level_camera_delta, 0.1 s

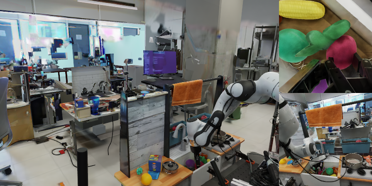R 411 799 1209, 19 98 2, -18 6 -98, 38. Camera 860, 0 23 97, 100 0 0

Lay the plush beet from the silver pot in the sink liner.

R497510502502497501462
